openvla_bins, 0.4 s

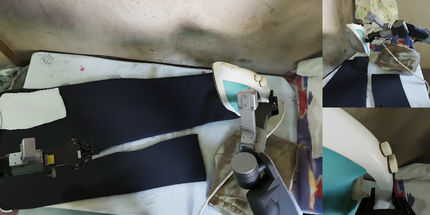R 300 -36 833, 38 -72 58, 86 5 -50, 28. L -180 123 802, 94 -10 31, 21 93 -31, 0. Camera 948, 0 -31 -95

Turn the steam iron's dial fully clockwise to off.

160 134 146 142 100 176 0 128 128 128 128 128 128 0
